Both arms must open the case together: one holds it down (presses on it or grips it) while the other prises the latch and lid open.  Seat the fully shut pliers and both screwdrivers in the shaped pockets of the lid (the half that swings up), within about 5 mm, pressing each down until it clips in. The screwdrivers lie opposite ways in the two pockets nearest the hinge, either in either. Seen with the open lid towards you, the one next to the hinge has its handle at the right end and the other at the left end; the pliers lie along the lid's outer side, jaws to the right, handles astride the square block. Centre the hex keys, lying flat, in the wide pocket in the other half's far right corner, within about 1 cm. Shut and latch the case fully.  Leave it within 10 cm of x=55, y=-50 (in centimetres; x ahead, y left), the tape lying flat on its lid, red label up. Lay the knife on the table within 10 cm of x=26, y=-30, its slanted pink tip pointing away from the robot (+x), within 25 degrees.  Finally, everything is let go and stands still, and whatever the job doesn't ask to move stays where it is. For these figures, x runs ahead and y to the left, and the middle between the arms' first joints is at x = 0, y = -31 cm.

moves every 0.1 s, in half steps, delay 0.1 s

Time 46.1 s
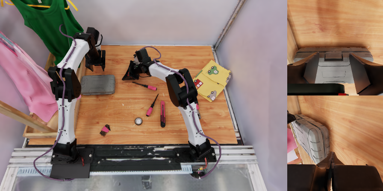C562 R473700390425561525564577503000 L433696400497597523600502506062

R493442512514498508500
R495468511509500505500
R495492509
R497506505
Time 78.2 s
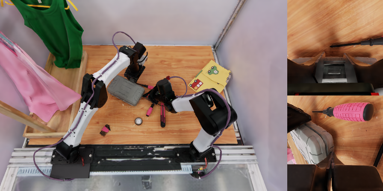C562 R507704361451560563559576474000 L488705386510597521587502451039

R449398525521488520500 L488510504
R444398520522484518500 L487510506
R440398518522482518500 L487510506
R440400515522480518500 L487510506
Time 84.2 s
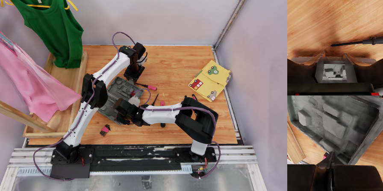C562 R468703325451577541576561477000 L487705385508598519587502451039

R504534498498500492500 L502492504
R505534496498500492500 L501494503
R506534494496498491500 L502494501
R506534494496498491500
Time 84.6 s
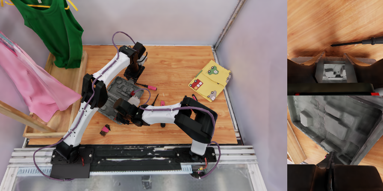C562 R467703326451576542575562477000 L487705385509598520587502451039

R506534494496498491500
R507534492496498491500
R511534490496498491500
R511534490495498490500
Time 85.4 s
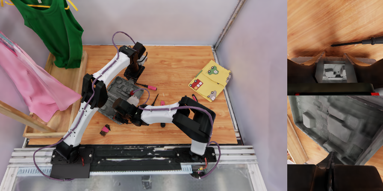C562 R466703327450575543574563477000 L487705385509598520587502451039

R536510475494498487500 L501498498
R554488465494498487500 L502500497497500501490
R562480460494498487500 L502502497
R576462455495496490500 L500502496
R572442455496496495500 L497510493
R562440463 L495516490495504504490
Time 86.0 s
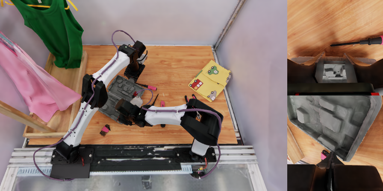C562 R472702324454578542577559475000 L488703386510597521588501452039

R572444485502494492536 L493516489495504504490
R583458501505492484536 L493516489494504506490
R598474513506488478530 L490516489494504506490
R607480525507488474500 L490510489494504506520
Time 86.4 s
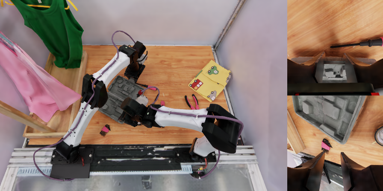C562 R480692321454579541579557478034 L488704387510597522588501452039

R610484531508484472500 L490508489495504504520
R608486530509482470500 L490508489495504504517
R606486529510480471500 L492508490495504504500
R604480528511480474500 L492504493498504503500
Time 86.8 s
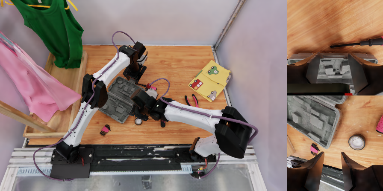C562 R494689327463583542586547482036 L488704386510597520588501452057

R601474531511478474500 L495500497
R600474528511478474500 L497480498503502499500
R599474525511478474500 L497456501510500495500
R597468526512478477500 L499436502514500492500
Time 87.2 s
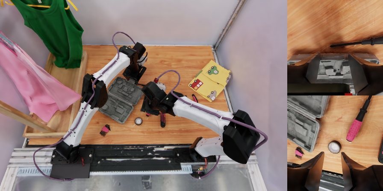C562 R509688332472586542593536489036 L487706385509598519587501451057

R596462528515478479500 L501414505522500487500
R596460528515478479500 L510394518529500483500
R594462527515478479500 L513394522532498482500
R593462524514478481500 L532412505525498485478
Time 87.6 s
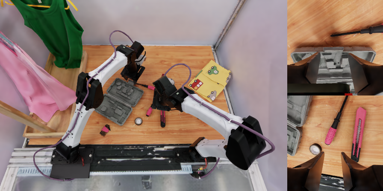C562 R523686336479588543597525496036 L485698382511597521587501450057

R594464522514478481500 L546436486518498490478
R594462522514478481500 L560458464511498493484
R594464519515478479500 L566470449507496497500
R594464519515478479500 L562468444507494497500
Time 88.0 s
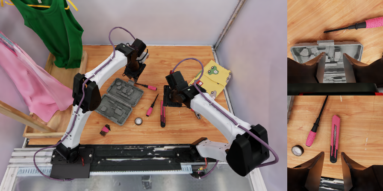C562 R538683340486588545599515502036 L491692378515596525585501448036

R594464519515478479500 L558460451508490495500
R587466518514478481500 L551466447507488497500
R581466517516480482500 L551472442505488499500
R565468516514480485500 L545478445505488499500
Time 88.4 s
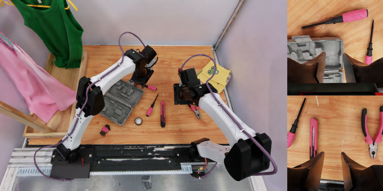C562 R552681342493588547600504508036 L501691369515596524585501447036

R552468515513482489500 L549490443503488499500
R539472512512484491500 L544496447503488499500
R530472511511486493500 L541498455504486498500
R520472510512490496500 L528498470505488499500
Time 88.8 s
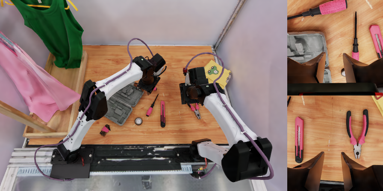C562 R560681344496588548599498513036 L508693359513597523584501446036

R511472509513492498500 L524498480507488497500
R506472509512494500500 L525494490508488495500
R504472509511496502500 L527494491508488495500
R502474508511498502500 L529492494509490494500
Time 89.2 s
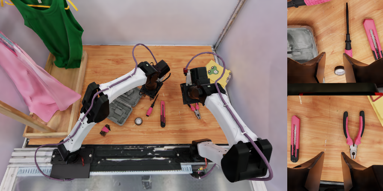C562 R561680344496587548599495517036 L511695353511597521585502447036

R502474508510498503500 L527496493509492494500
R502476508510498503500 L523496500508492495500
R501484505508500502500 L520498503508490495500
R501494503 L518496504508490495500
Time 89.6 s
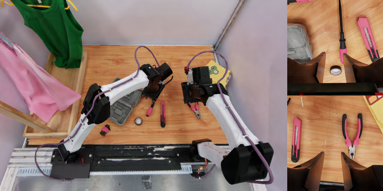C562 R562678345495586551598496517036 L513696350511597521585502447036

L522500502508492495500
R499504502 L524502498508492495500
R499504502 L521502501508492495500
R499504502 L517502506509492496500
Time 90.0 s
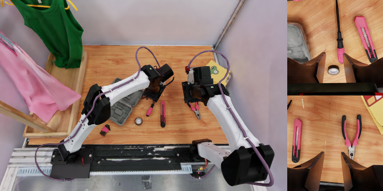C562 R562676345494585553598496517036 L514696348511597521585501448036

R500504500 L513502510508492498500
L511500513508492498500
L511498513507492497500
L512498512507492497500
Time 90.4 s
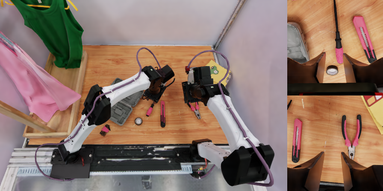C562 R562676345494585553598496517036 L515696348511597521586502449036

L512498512507494497500
L513498510505496496500
L510500506
L508500507
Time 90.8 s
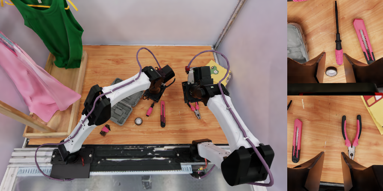C562 R562676345494585553598496517036 L515696349511597523587502451036

R500504500 L505500503
R501504498
R501504498
R501504498 L498504499
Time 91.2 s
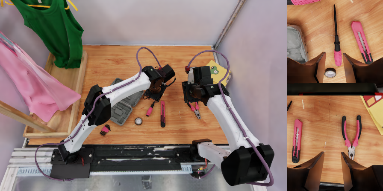C562 R562676345494585553598496517036 L516696349512596525587501451036

R499504497 L498504499
R499504497
hold
hold
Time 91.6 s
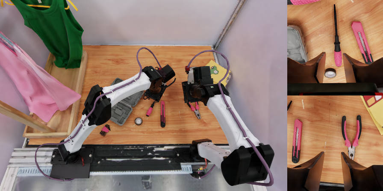C562 R562677345494585553598496517036 L516696349512596524587502451036

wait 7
L503520495500496500500
L508540491500492500500
L510556487500488500500
L509564485499486502500
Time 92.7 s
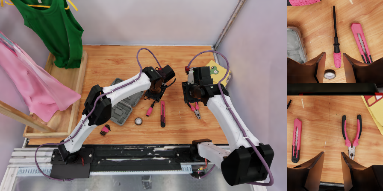C562 R562677345495585553598496517036 L517698349512596525588501452036

L510556487501488503500
L506548494502490501500
L501542498502492501500
L497540498502494501500
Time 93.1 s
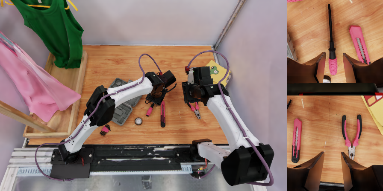C562 R562677345495585553598496517036 L519704347511596524589501455036

L497532501
L496532500
L496530500
L494534499500496504500
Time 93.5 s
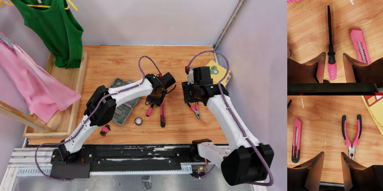C562 R562677345495585553598496517036 L519707348512596525590500456036

L492534498500496504500
L492530498500496504500
L490524497501496505500
L490518497501496505464
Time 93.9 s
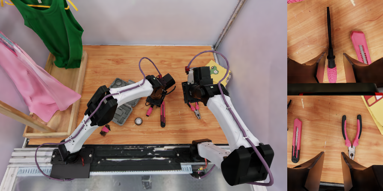C562 R562677345495585553598496517036 L519710348512596525590500456036

L490518497500496504464
L491518495500496504477
L491518495500496504486
L491516495500496504486
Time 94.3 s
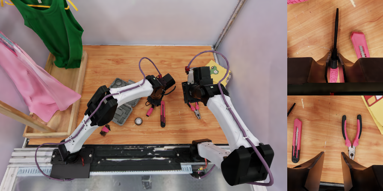C562 R562677345495585553599496517036 L519710348512596525590500457014

L491516495500498504486
L491516495
L491516495
L491516495
L491516495
L491516495
L491516495
L491516495
L491516495
L491516495
L491516495
L491516495
L491516495
L491516495
L491506495
L491494495
L491484495
L491474495
L485444498
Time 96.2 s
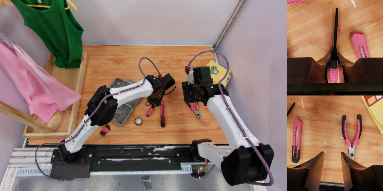C562 R562677345495585553599496517036 L519710348511596526590501457014

L483416501
L484396507
L473404507501516498490
L458422500500532500490
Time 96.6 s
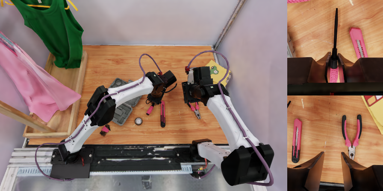C562 R562677345495585553599496517036 L519703348511596525590501457014

L438436495499548502490
L430434495501558498490
L433432499501562494490
L441432504505566489490
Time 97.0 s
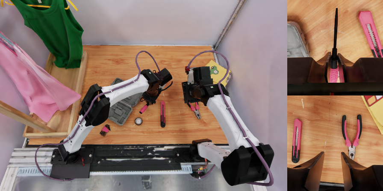C562 R562677345495585553599496517036 L512700347510597521583504444014

L447436506505568484490
L449444504505568484490
L448448501504570486490
L450450502505570484490
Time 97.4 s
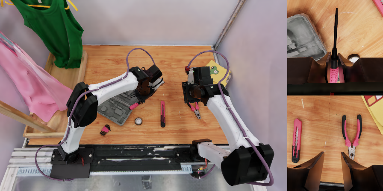C562 R562677345495585553599496517036 L500696346516597515563502422014

L451454500505570484490
L448458497504570486490
R476504516497486498500 L452460499504568486490
R450510533493474496500 L454464495504566486490
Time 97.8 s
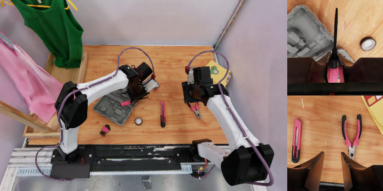C562 R562677345495585553599496517036 L493694346521597510541500409014

R445510537493470496500 L464468494504554486490
R431500552498464496500 L461470491503554488490
R429486562505462496500 L461472491503554488490
R435478561507464497500 L466472491500548488490
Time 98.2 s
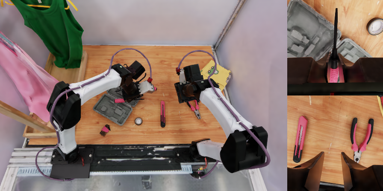C562 R556683347492589544596496526036 L486693346525597504518500402014

R428486561504460498500 L459474487500550488490
R426492560502458497500 L455476485499552490490
R432490555501462498500 L459478480499548490490
R426494556499458497500 L456478480496548491490
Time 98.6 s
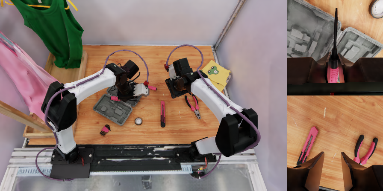C562 R544684355486591540590495544036 L479694346527596499495500400014

R425496555499456497500 L456480480497552489490
R432492550499460497500 L459480480496546491490
R426500544498458496500 L456482476496548491490
R426504541495456497500 L458482477496550491490
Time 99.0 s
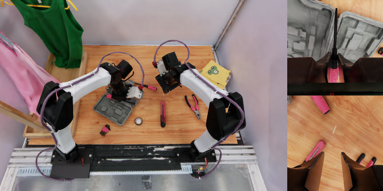C562 R534686363481591536581494558036 L473694346527596494476500403014

R433502537495460497500 L463482475496546491490
R429506539493456496500 L463488475495542490490
R429510536491456495500 L466494475495540490490
R435506533493458496500 L473494474495534490490
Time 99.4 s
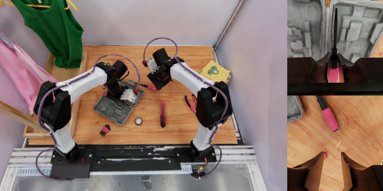C562 R524688370477593530571495571036 L468696346526596489459501409014

R432510531491456495500 L482504475495524490490
R436512524490458497500 L490508478496516491490
R438508525490460497500 L496512479496510491490
R452504513492468498500 L503502488497506489490
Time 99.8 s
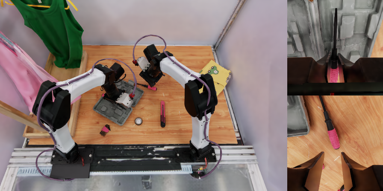C562 R514692377475594523558496581036 L464700344524596484450498413014

R462502505492470498500 L506492494500504488490
R468500502492474498500 L506486494500504488490
R465498507494474499500 L503486490497504489490
R466500505494476499500 L502484489496504491490
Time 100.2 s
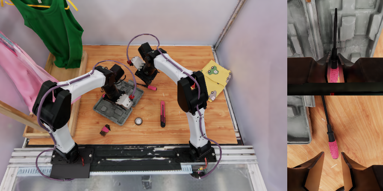C562 R509694380474595519550497587036 L464701344524596485449499414014

R471502498492478498500 L503484488496502491490
R478498494494482499500 L502484489498502492490
R480496495494484499500 L501486491497502493490
R480496495494484499500 L500490493
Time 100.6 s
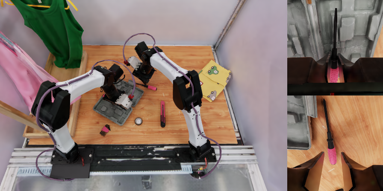C562 R506695383474595516544497590036 L465701344527595484449500414014

R477496500496482500500 L499496495
R475498499496482500500 L499500495
R481498493495484501500
R485496491495488501500
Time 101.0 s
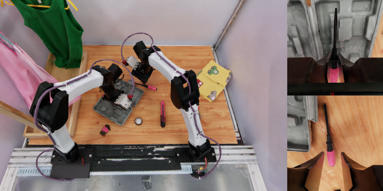C562 R504696384474596514541498591036 L465699343529594483448501415014

R488494488495490501500
R489492491497490501500
R488492493497490501500
R488492493497490501500 L502500504
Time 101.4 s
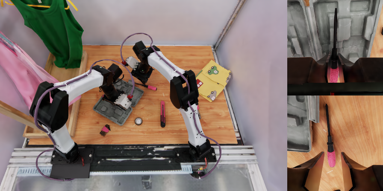C562 R503696383474596513540498592036 L464699342529594482448500415014

R490494494497492501500 L502500504
R494498491497494501500 L502500504
R500500493 L502500504
hold
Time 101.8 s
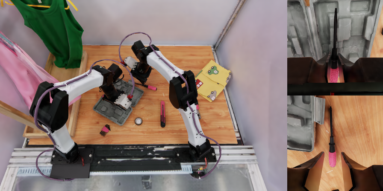C562 R502695383473596511536499593036 L464699342529594482448500415014

hold
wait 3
L497510498502494501490
L493518496501490503490
L491524492501486503490
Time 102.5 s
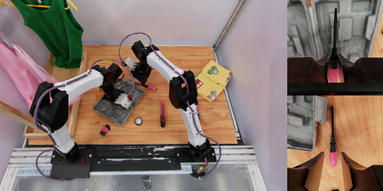C562 R502695382473596510535500594036 L465699343529594483448500414014

L487532487502482504490
L488536488502486504490
L491532495503490502490
L496518502507492500490
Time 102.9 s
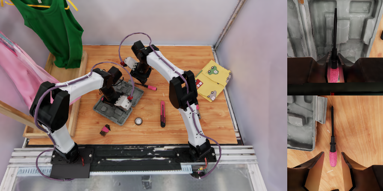C562 R502695382473596510535500594036 L463703341528594482453498412014

L498512503505496499490
L496510500504496500514
L496506500503496502506
L494506499503498502505
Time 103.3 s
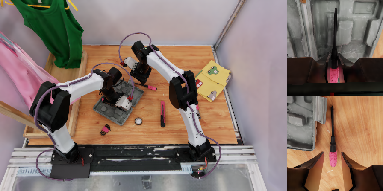C562 R502695382473596510535500594036 L464705341529594484454499411014

L495506497
L495506497
L497502498
hold
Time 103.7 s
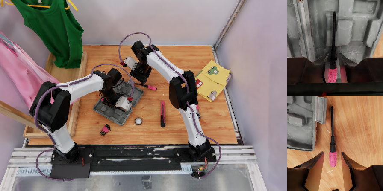C562 R502695382473596510535500594036 L463706341528595485455499411020

L505476499
L509458496
L508436495
L505418499
